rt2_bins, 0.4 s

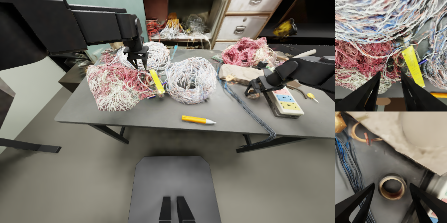R 552 -421 24, 21 4 -98, 17 -99 -1, 77. L 678 166 93, -1 0 -100, -12 -99 0, 44. Base. Camera 219 27 396, 51 1 -86, -1 -100 -1

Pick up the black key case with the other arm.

0 128 128 142 126 134 128 57 128 128 128 128 128 128 141 128 128 128
